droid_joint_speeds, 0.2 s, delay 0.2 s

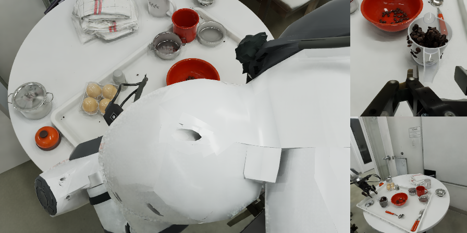R joints 52 46 -16 -111 -36 120 -30, 473 165 108, 9 -76 -64, -99 -12 0, 51. Camera 223 331 828, 35 -29 -89, -64 -77 0

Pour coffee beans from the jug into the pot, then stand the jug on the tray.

[-0.08, 0.07, 0.00, 0.00, -0.04, 0.07, 0.03, 0.41]
